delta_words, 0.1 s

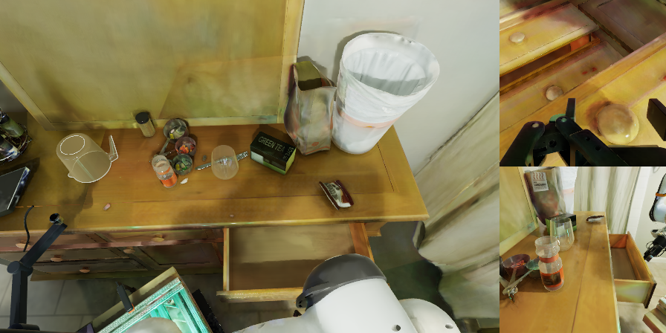R 165 1013 71, -47 66 59, -82 -58 -1, 72. Camera 820, -1 85 52, 100 1 0

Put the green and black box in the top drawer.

R right 19 up 51 near 21 cw 2 open 15
